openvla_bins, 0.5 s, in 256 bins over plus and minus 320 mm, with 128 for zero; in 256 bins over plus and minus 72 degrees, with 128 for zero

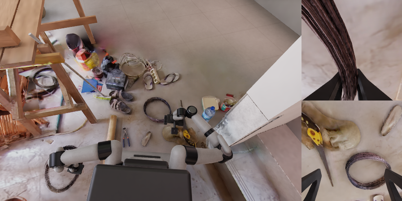R 160 174 1162, -4 52 86, -100 -9 1, 89. L -548 543 1207, -4 60 80, 98 16 -7, 19. Camera 1415, 3 -52 -85

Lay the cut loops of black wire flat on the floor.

128 128 128 128 128 128 253 128 132 135 128 128 128 0
